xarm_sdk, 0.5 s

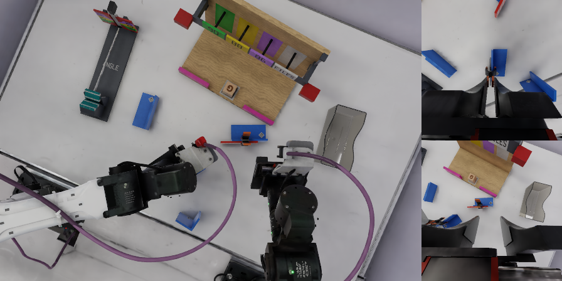R 323 -177 179, 73 28 -62, 36 -93 0, 54. L 215 26 85, 36 -22 -91, -56 -83 -2, 16. Camera 288 -41 865, 3 1 -100, 39 -92 0
right.set_servo_cartesian([322.6, -176.9, 179.0, 180.0, -51.8, 21.2])
right.set_gripper_position(501)
left.set_servo_cartesian([214.5, 26.1, 84.6, -178.9, -25.1, -34.5])
left.set_gripper_position(153)

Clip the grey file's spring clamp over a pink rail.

right.set_servo_cartesian([322.6, -177.0, 179.2, 179.8, -51.9, 21.3])
right.set_gripper_position(507)
left.set_servo_cartesian([214.3, 26.5, 112.9, -178.6, -25.1, -34.7])
left.set_gripper_position(0)
